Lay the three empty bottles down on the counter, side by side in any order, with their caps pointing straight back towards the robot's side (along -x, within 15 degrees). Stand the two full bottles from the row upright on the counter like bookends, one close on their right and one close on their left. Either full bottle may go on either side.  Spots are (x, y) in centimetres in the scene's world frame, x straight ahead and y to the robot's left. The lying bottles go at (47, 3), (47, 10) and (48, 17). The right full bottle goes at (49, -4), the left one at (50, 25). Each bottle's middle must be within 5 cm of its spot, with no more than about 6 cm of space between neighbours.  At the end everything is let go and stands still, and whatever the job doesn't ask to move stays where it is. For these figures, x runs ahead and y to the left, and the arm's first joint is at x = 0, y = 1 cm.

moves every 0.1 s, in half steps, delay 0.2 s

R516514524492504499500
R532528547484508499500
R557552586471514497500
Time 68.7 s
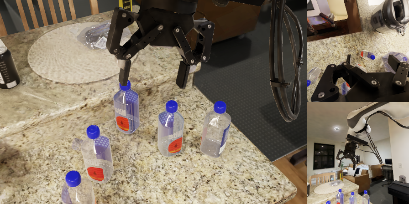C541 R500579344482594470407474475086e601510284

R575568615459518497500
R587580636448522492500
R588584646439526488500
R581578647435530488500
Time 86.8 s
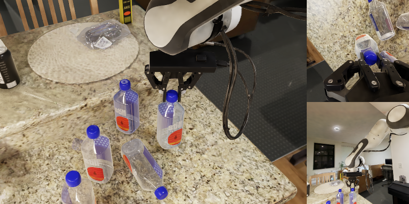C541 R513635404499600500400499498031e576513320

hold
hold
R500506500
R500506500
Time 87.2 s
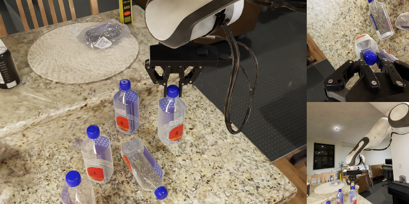C541 R513633404500600500400500498031e577512319

R500506500
R500506500
R500506500
R500506500
R500506500
R500504502
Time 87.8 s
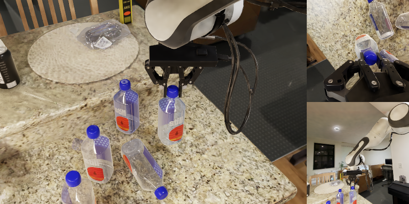C541 R513633404500600500400500499031e577512319

hold
hold
hold
hold
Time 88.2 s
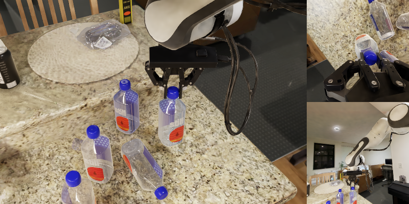C541 R513633404500600500400500499031e577512319

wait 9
R532504507
R563508516
R614514528
R652516536
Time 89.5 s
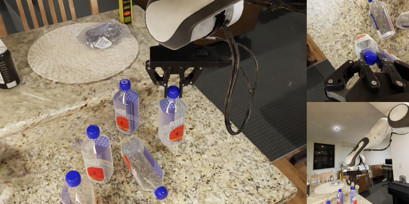C541 R515634405500600500400500500031e578512320

R666524534
R662530526
R611538508
R562544496
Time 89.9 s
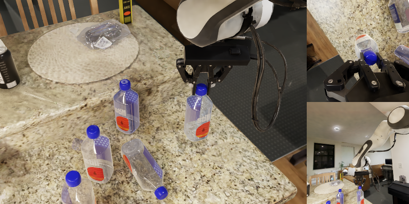C541 R539639413501600500400501501031e581512321

R518536487
R498532488
R492520491
R491512493
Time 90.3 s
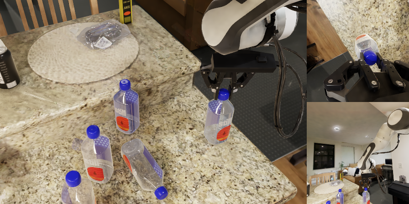C541 R548644414501600501400501500031e583512322

R489506496
R489506494
R489506494
R491506493
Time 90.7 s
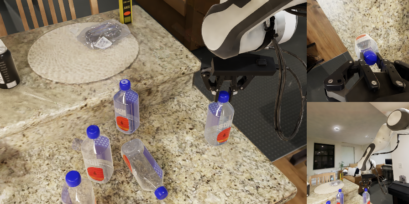C541 R548645414501600501400501499031e582512322

R493506493
R497506494
R499506496
R501506496
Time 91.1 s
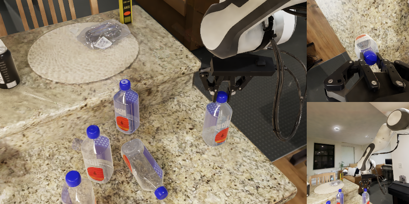C541 R546645413500600501400500499031e582512322

R501506496
R503506495
R503506495
R503506495
R503506495
R501504496
R501504496
R501504496498500498525
R501504496498500498526
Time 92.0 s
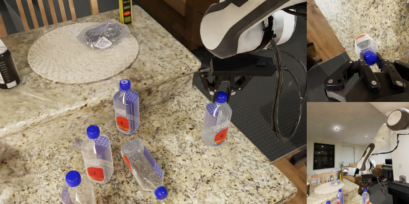C541 R546645413500600501400500499031e582512322

R497476494496502501526
R494444499494504501518
R472420501479514507539
R451404500468522513531
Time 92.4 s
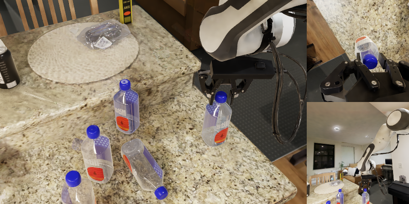C541 R546646411500600499400500498056e582512322

R418406497453532520530
R396418497443536521522
R372438498435538523513
R359458505433538521500
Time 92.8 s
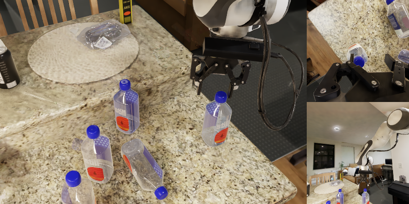C541 R536635406488597478401491513082e580513324

R349474506431536521500
R341482506428534520500
R344484503426532520500
R350482502425530522500
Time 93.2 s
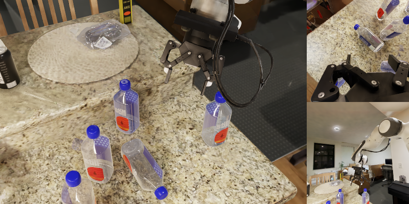C541 R513630402468581450408485536086e572520335

R362482500425528522500
R372482498425528522500
R384492486434522519500
R395498475444518515500
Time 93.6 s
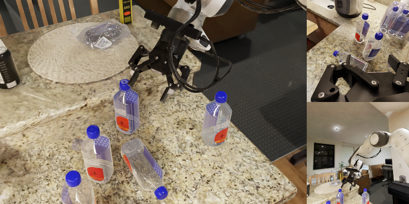C541 R490631398449552432417490555086e564532349

R423498474461510508500
R448492478476504504500
R475478494488500500500
R489468508494500499500
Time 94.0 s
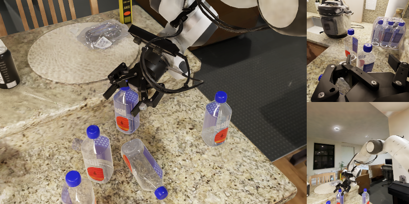C541 R476637392440533427422498563086e560541356

R496466515
R499466516
R498468514
R500468514
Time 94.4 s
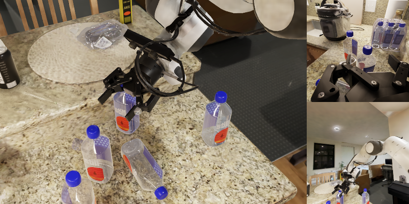C541 R475637391440532427422498563086e560542356

R502472510
R505478505
R506488501
R506496497
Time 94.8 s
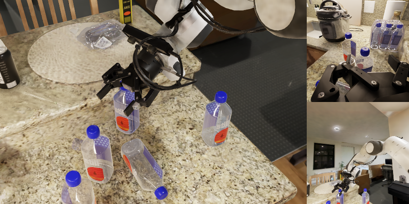C541 R474633393439531427423500564086e560542357

R505500495
R503502493
R503502495
R503502495
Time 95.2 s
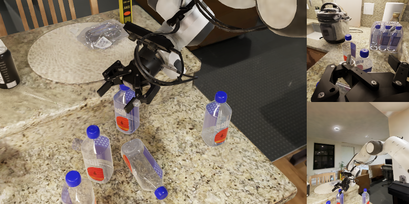C541 R474633393439530426423500564086e561542357

hold
hold
hold
hold
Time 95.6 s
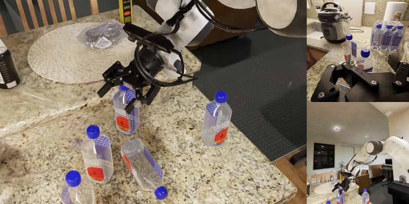C541 R474633393440531426422500563086e561542357

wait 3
R485516482
R470532464
R453550445500502500490
R438562433502502500490
R437558437502502502470
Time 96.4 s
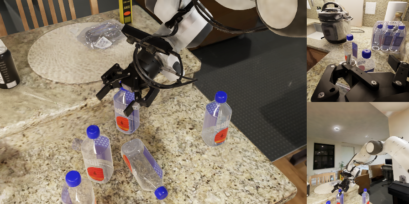C541 R473635389441531425422501562084e559542356

R443550448503504504477
R459536472503506506479
R472526490501506508489
R483518505501506508500
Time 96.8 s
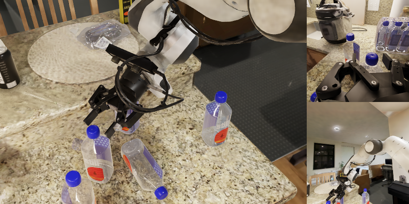C541 R465642378443532424421503561056e556542354

R486514512501506508500
R486514512503506506500
R486514512503506506500
R486514512501506506460
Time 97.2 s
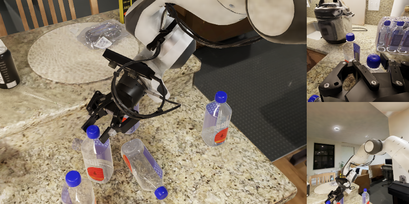C541 R465642377443532424421503561053e555542354

R487512508501504506460
R491510506501502504460
R495506505500502502460
R497488505500500500467
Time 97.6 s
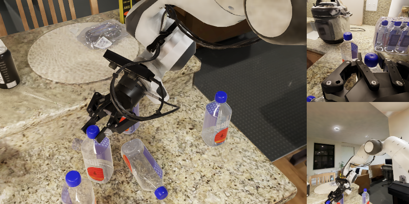C541 R463644378440531426422501563032e555543354

R499474504502500500468
R499456504502500500468
R500442502
R502442500
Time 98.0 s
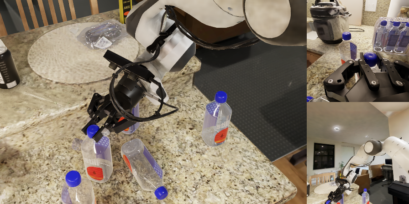C541 R463643379440530426423500563032e555543354

R504448497
R507462493
R509472491495500497490
R510478488495498495490
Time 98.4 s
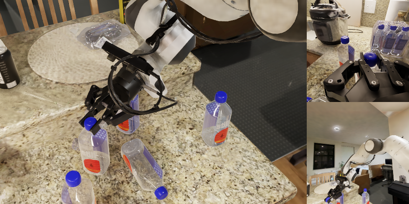C541 R462638380439531427423497563032e556541353

R510480488495498495490
R510480488495498495490
R510480488495498495490
R510482488
R511486490
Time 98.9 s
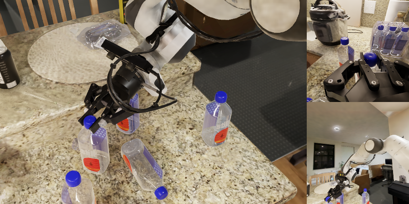C541 R462637380439531427423498564032e556540352

R511494492
R509500494
R508504497
R504504499
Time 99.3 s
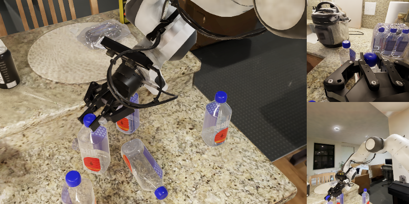C541 R463635379440531426423500563032e557539352

hold
hold
hold
hold
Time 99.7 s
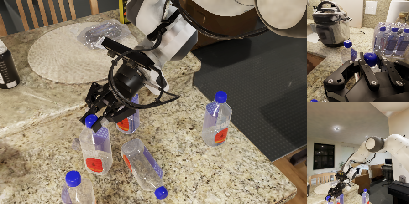C541 R463635379440531426422501563032e557538351

R511486494514494500490
R522470488526486500490
R539450479551480500490
R548436474571478501490
R567448473585480498490
R582464470593482497490
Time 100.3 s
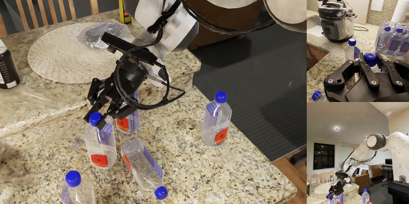C541 R468631378448545427417491555032e560531344

R605498475590482493490
R620528480585480488490
R634558490581476485490
R639576498578472481490
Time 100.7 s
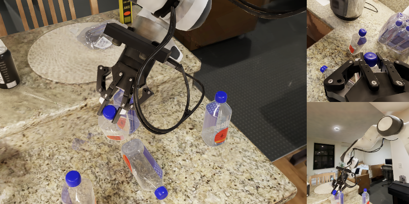C541 R480627376458575450411475538032e570517327

R638588504576466480490
R635592508574462480490
R627592510570456481490
R624592512566452481490
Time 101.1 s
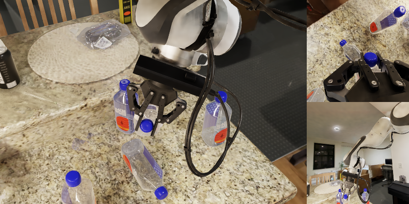C541 R501641377474594477404477514032e578511316

R618590513560448484490
R613588512557444487490
R609586513551442492490
R608588517548442494490
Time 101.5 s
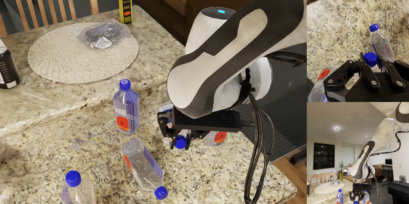C541 R521656379487599504402488485032e580511314

R594592519540446496490
R582596521534452497490
R554594520524464498490
R530590520516474499490
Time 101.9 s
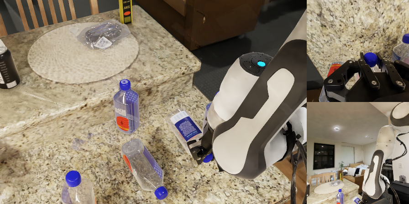C541 R537668379486597522409497459032e577513321

R507570519508484501490
R495552521506488501490
R488530526506492501490
R486516527506494501490
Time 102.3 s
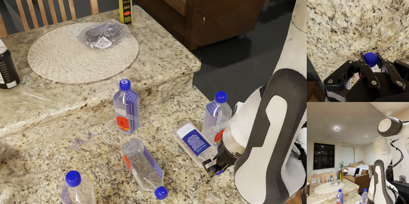C541 R542678378485596525413499451032e570519333

R487510522504494501490
R489508520504494501490
R491508520504494501490
R491508518504494501490
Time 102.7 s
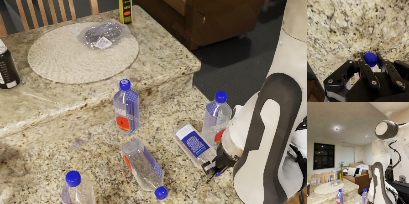C541 R542679379485596525413499451032e568522336

R492508515
R494506511
R497504507
hold
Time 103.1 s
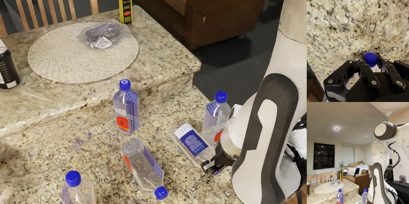C541 R541680381484595527414500449032e567523337

hold
hold
hold
hold
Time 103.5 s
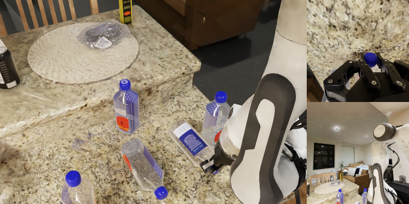C541 R541681382484595527414500448032e567523339

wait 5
R501498496500500500525
R501498496500500500525
R499470492496504499525
R496440488494510499518
R479420481482526499539
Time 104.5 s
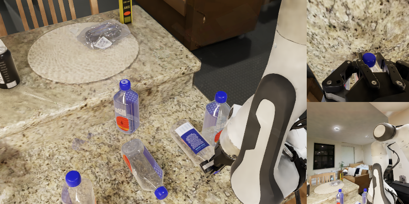C541 R541681381484595526414500448047e568522336

R464404476473542498531
R447402470464558502530
R434406470456568505522
R419414463450568514513
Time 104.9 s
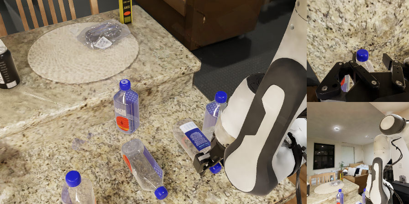C541 R538672379490598517407497462073e574515326

R413424461447568521500
R411430462444566529500
R408434460443564534500
R404432459441560536500
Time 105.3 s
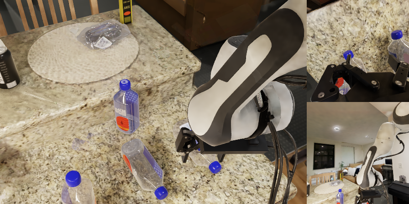C541 R528661374484599496401484498086e580511314

R402430459442556540500
R400424459440554542500
R396420458438552544500
R396416458437550547500
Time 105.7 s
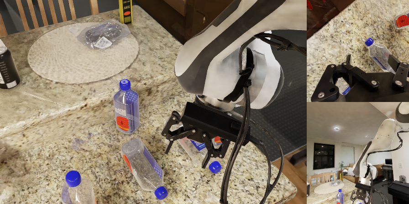C541 R515653367463589475410471532086e582510313

R396416460437548549500
R401420465437550549500
R408426470437550549500
R417438475437552547500
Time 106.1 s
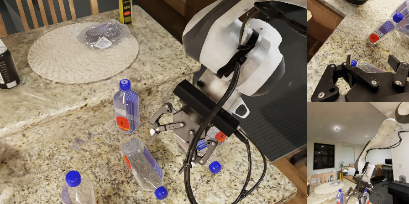C541 R502642360436568463429467562086e583510314

R425448478436552543500
R430458479436552543500
R432460483436550541500
R426474484439546538500
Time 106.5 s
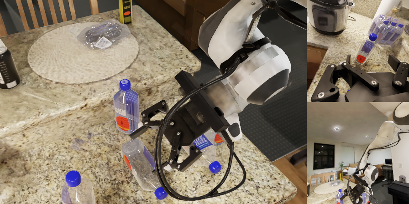C541 R490633355415539466455476586086e581511316

R419486485445542535500
R420502485459530525500
R427514488474518514500
R448512494487510508500
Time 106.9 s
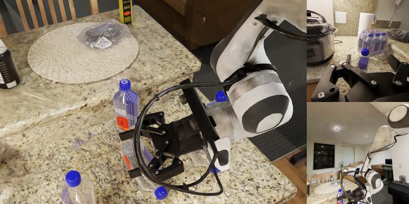C541 R481630352404515478477495597086e577513321

R464504504493506505500
R473498510497504505500
R480494511497504505500
R479494509497504505500
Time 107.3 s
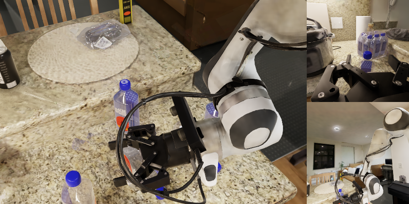C541 R477633350403512480479499598086e573515324

R481496509497504505500
R485498505
R488500502
R494502501
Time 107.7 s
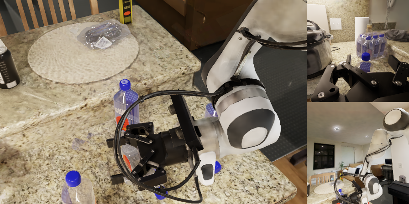C541 R475632351402511481481499598086e572515325

hold
hold
R503498504
R502498502
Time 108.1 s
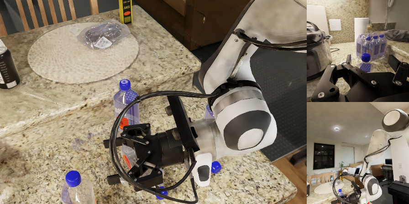C541 R474632351402510481481500598086e571516326

hold
hold
hold
hold
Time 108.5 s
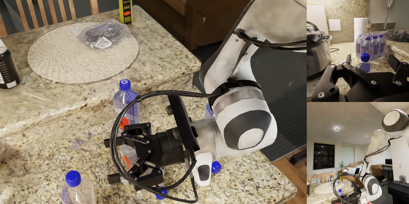C541 R474632351402510481481500598086e571516326

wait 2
R479514495
R456528493
R427548488500500500491
R406568483500498498491
R406570483499498496470
R415568487501498496476
